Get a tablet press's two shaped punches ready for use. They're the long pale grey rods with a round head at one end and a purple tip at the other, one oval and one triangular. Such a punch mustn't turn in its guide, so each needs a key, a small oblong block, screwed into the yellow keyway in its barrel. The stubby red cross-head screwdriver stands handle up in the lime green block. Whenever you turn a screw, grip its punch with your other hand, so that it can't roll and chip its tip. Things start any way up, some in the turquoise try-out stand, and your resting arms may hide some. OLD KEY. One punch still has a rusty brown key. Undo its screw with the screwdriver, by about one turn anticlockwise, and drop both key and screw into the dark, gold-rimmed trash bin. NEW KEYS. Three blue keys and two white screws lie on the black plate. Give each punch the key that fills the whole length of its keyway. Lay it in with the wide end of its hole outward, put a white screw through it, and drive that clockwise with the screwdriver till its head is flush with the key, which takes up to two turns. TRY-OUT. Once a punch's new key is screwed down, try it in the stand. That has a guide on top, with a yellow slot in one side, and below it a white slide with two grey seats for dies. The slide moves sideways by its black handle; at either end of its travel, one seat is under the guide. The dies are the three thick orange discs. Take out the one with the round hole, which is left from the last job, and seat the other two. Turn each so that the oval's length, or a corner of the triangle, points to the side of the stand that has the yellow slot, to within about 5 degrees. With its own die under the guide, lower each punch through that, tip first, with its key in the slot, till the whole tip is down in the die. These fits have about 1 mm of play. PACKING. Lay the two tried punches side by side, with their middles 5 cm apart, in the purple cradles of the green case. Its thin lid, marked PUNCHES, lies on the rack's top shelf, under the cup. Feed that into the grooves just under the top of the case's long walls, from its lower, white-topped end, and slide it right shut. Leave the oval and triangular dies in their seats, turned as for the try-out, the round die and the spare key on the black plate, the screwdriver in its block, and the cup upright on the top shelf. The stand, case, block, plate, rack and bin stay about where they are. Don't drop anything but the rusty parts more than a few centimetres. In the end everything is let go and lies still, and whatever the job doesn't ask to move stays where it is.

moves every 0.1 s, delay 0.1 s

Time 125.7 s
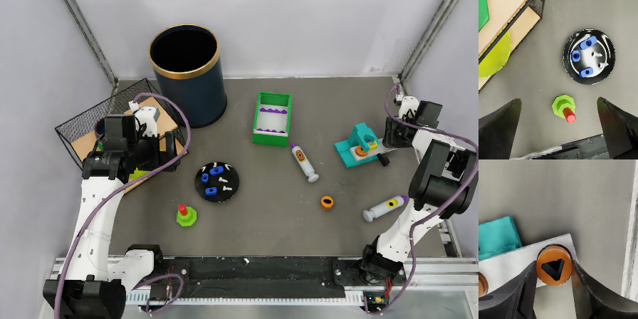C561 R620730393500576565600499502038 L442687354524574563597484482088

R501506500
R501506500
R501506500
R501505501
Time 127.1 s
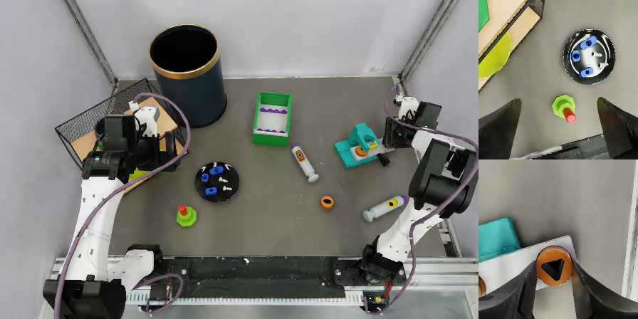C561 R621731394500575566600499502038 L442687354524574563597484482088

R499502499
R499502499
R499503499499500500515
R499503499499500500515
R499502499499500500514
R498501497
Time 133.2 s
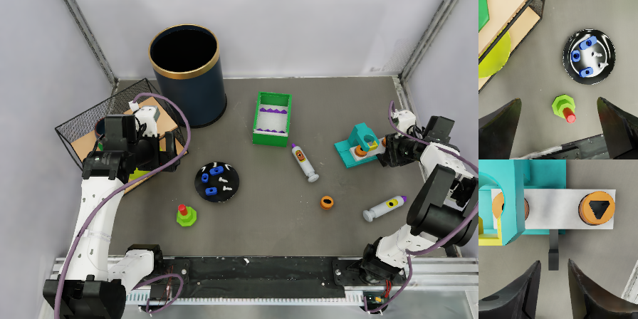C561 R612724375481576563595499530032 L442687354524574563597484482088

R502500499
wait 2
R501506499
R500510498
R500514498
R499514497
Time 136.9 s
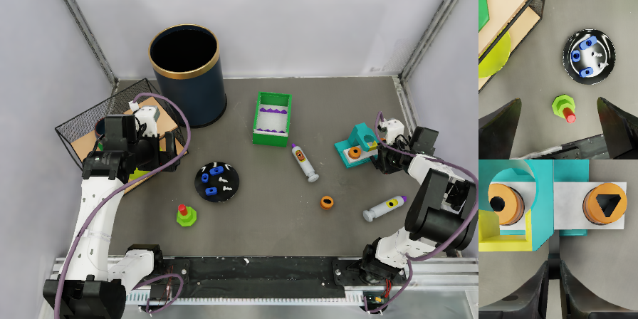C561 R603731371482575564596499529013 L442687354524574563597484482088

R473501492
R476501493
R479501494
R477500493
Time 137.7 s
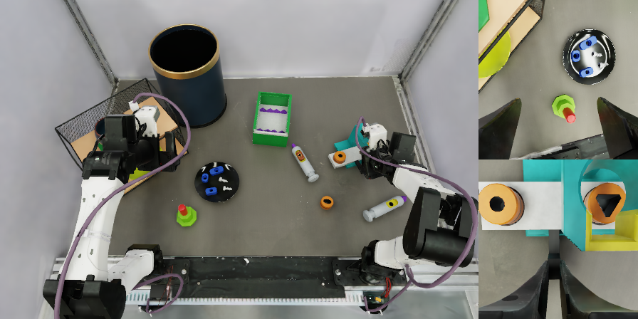C561 R592731368482575564596499528012 L442687354524574563597484482088

R486500496
R487501496
R486500496
R486500496
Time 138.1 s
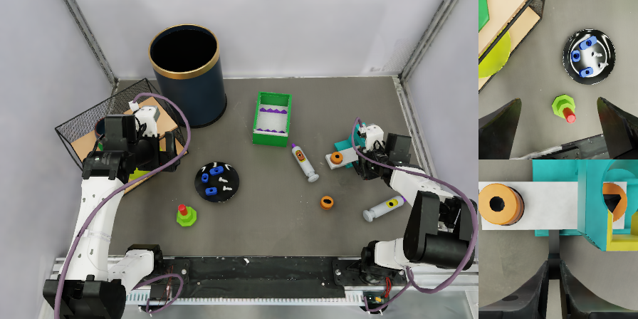C561 R590731367482575564596499528012 L442687354524574563597484482088

R488500497
R491500498
R493500498
R493500498
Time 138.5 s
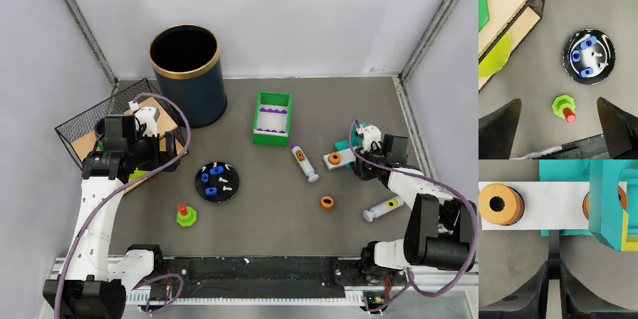C561 R588731367483575564596499528012 L442687354524574563597484482088

R493500498
R494500498
R496500499
R498500499
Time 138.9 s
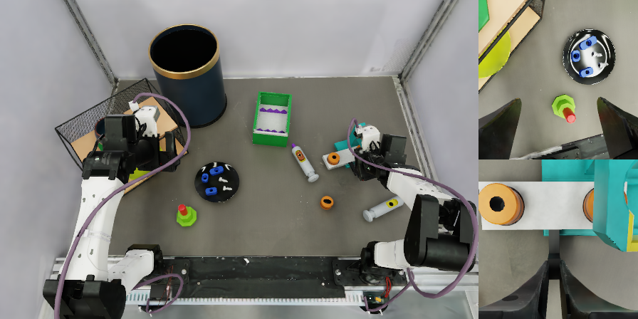C561 R587731367483575563596499527012 L442687354524574563597484482088

R498500499
R498500499
R498500499
R498500499
R498500499
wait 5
R499500499499499501524
R499500499499499501524
R499500499499500501522
R504498504501503501500
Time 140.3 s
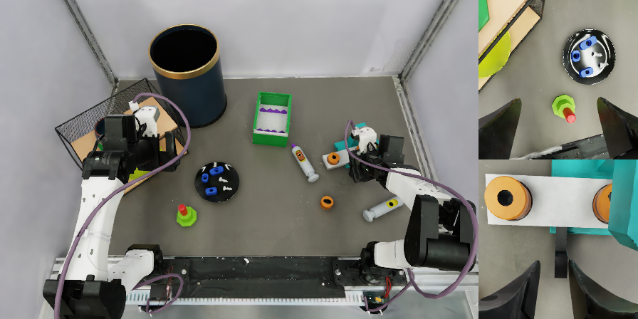C561 R585732365480577560595500532035 L442687354524574563597484482088

R506496507503504501500
R506496507503504501500
R506496507503504501500
R505496507503503501500
R503497506502503501500
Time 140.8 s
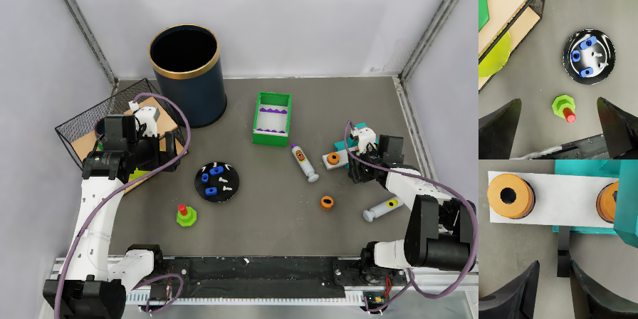C561 R586732365480577561595499531035 L442687354524574563597484482088

R502497505
R501498503
R501498502
R501498502
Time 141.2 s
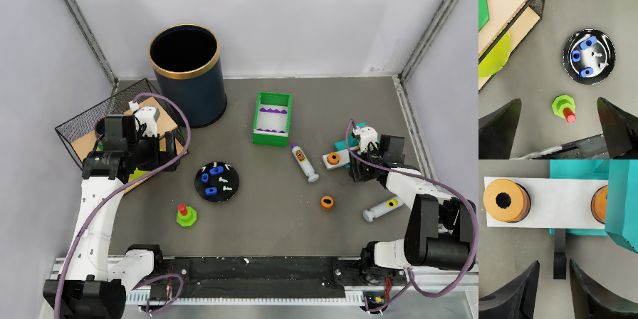C561 R586732366481576562596500530035 L442687354524574563597484482088

R501498502
R500498502
hold
hold
hold
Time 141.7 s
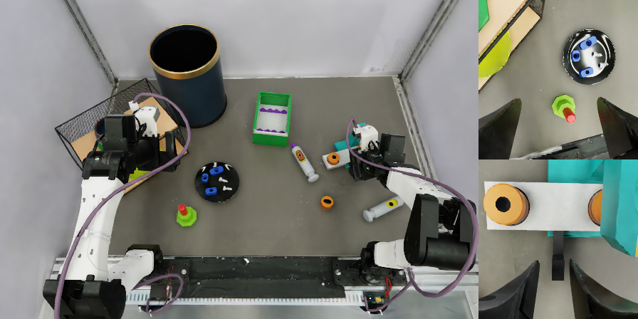C561 R586731367481576562596500529035 L442687354524574563597484482088

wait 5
R502486497
R503470496500502499500
R507464491501510498500
R511464484502517497500
R513477476500524497500
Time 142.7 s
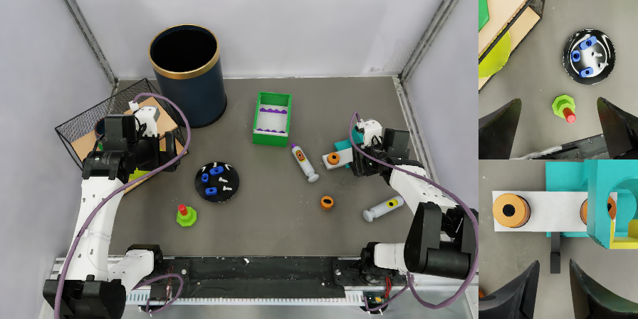C561 R588721367485573567597497524035 L442687354524574563597484482088

R513489472497527498500
R510498472495529499500
R507503472495529499500
R506507471494530499500
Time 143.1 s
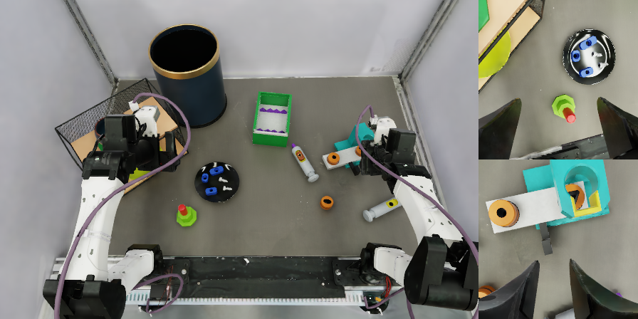C561 R590714363502571570600497500035 L442687354524574563597484482088

R506508471495531499500
R506510470494532499500
R507510470495532498500
R507511471494533497505
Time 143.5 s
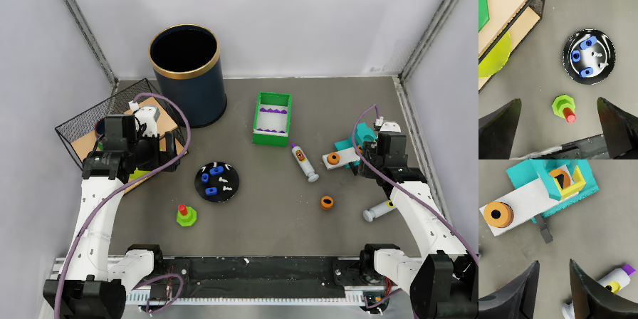C561 R590713358519573566597498475035 L442687354524574563597484482088

R508509472495533497505
R509508472495533496500
R510506474496533495500
R511505475496533493500
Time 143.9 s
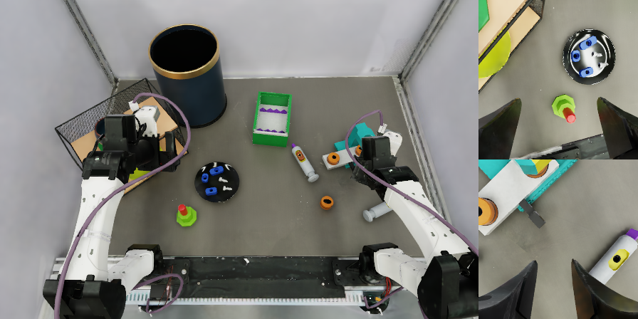C561 R589716352535576555587496450040 L442687354524574563597484482088

R512506475496532492500
R515509472494531490500
R518510470493531488500
R521513467492529486500
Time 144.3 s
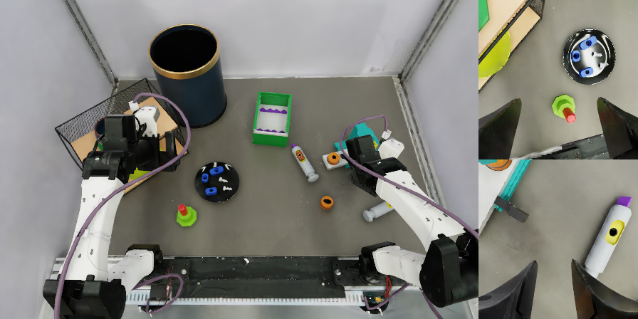C561 R589719347550578538570490429040 L442687354524574563597484482088

R523513467492526485500
R521508472493520486500
R521505475494514487500
R520504478494510488500
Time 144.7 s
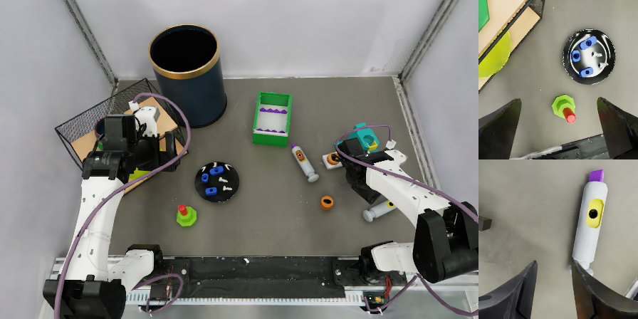C561 R593724341561576520552481416040 L442687354524574563597484482088

R520503480494507488500
R520504479493506489500
R520504478492505489500
R519504477492504489500
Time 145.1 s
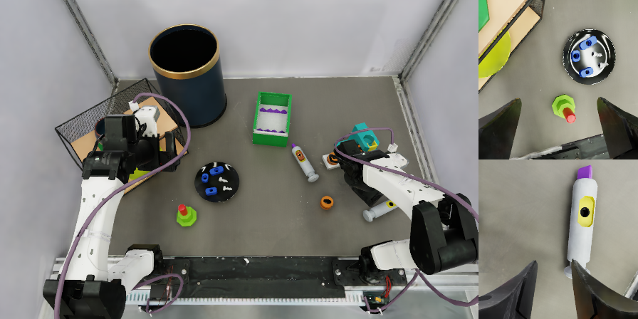C561 R594726340564575517546479414040 L442687354524574563597484482088

R520505476491504489500
R520506475490504489500
R520506475490503489500
R518504476491502490500
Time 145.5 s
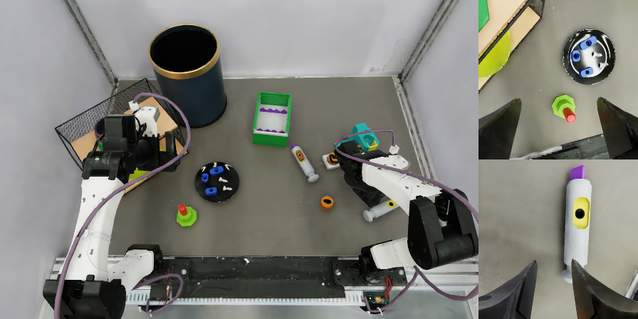C561 R596727339567574512542477412040 L442687354524574563597484482088

R516501477492501491500
R514500480492500491500
R514499481493500491500
R514499481493500491500
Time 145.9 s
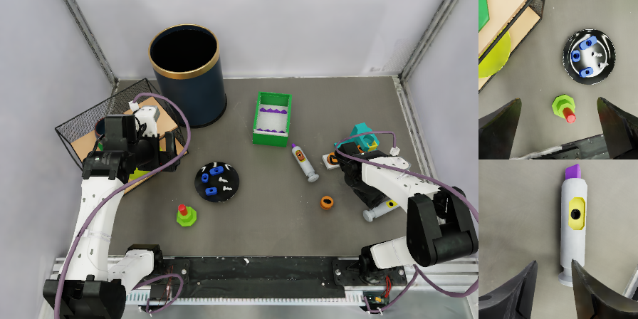C561 R596728338567573511541476412040 L442687354524574563597484482088

R514499480492500491500
R512499482493500493500
R509498488495500495500
R505498494497500497500
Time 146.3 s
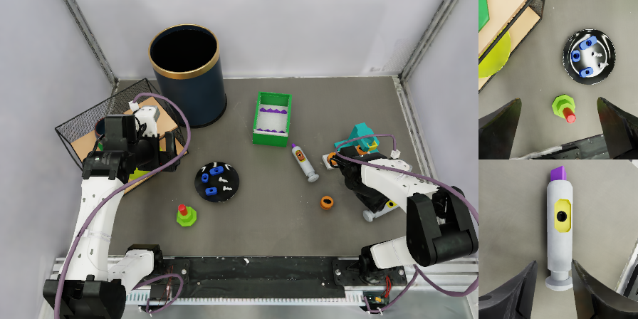C561 R599728334572570507539468414040 L442687354524574563597484482088

R502499498
hold
hold
R499501501
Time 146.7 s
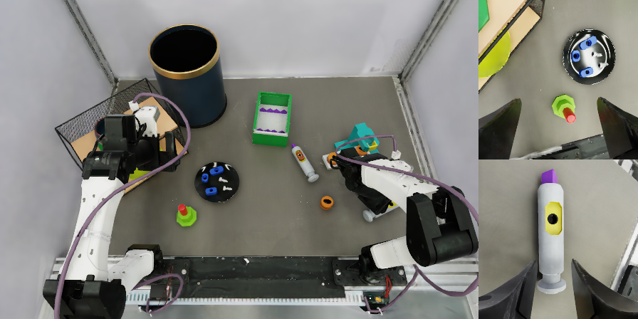C561 R600728333573568506539466414040 L442687354524574563597484482088

R499501501
R498501501
R499501501
R499501501
hold
R499501501
R499501501
R500507500
R501513499
R502517498500500500500
R501513500
R501511502
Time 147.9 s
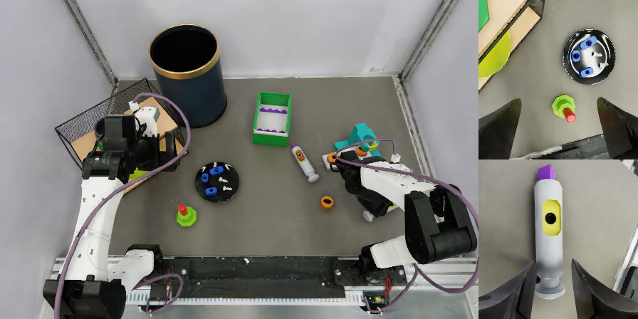C561 R601731332573568504538465414040 L442687354524574563597484482088

R501509503
R502510501501499499500
R502510501
R502510501
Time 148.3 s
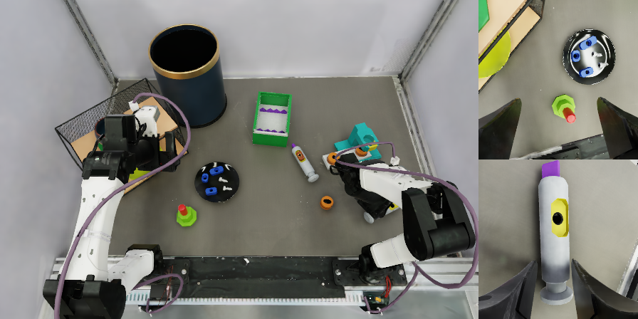C561 R601734331573568505537465414040 L442687354524574563597484482088

R502508502
R502505502
R502502503
R501501502
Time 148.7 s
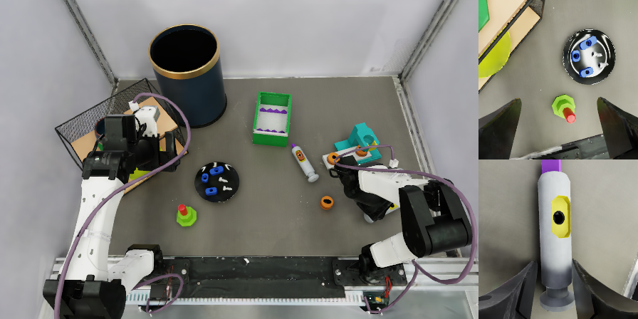C561 R601736331573568505537466414040 L442687354524574563597484482088

R501501502
R501501502
R501501502
hold
R501501501499499500460
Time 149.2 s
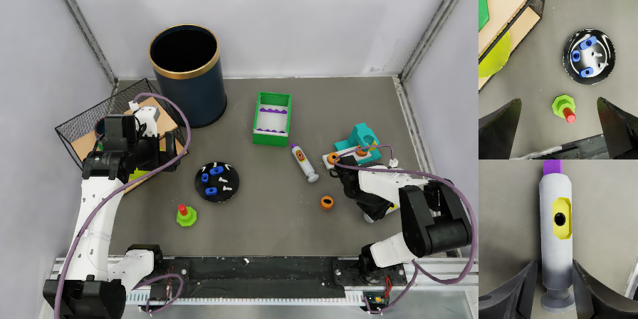C561 R601736332574567506538466414040 L442687354524574563597484482088

R500501500499499500460
R499501501500500500469
R499501501500500500469
R499501501500500500469
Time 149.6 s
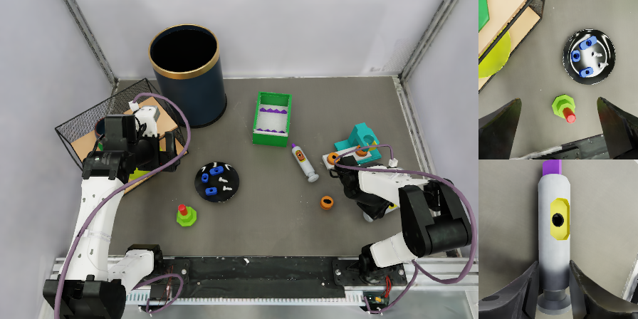C561 R602736331574567507539466414032 L442687354524574563597484482088

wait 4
R500501501505501503490
R500501501510501505490
R499501502515501507490
R498501503518501509490
R497501504518500509490
R497500505518500509490
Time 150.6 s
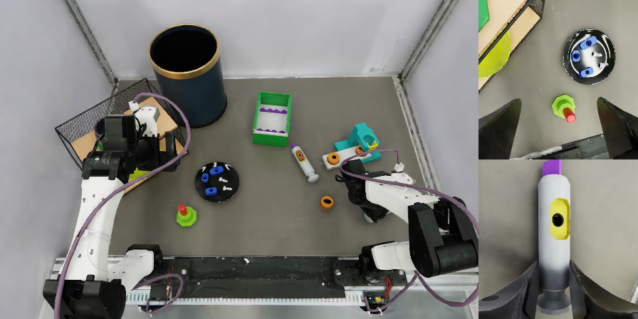C561 R602736331570569515539480410032 L442687354524574563597484482088

R496500505513500507514
R496500506508499505506
R496500506504499503505
R496500504502499503500
